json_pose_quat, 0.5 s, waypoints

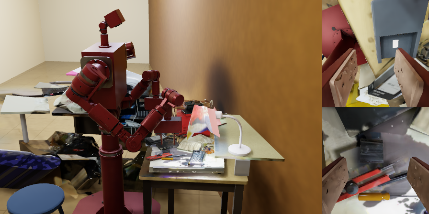R 351 -178 113, 0 18 -98, 100 8 2, 57. L 251 180 83, 4 -18 -98, 95 -31 9, 34. Camera 476 -1777 890, -9 93 -34, 99 10 0
{"right": {"position": [0.351, -0.178, 0.113], "rotation": [0.061, -0.674, -0.733, -0.068], "gripper": 0.057}, "left": {"position": [0.251, 0.180, 0.083], "rotation": [0.085, 0.807, 0.583, -0.038], "gripper": 0.034}}

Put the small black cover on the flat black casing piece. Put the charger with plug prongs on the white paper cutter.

{"right": {"position": [0.349, -0.175, 0.105], "rotation": [0.060, -0.669, -0.738, -0.065], "gripper": 0.056}, "left": {"position": [0.253, 0.159, 0.068], "rotation": [0.092, 0.771, 0.620, -0.111], "gripper": 0.033}}
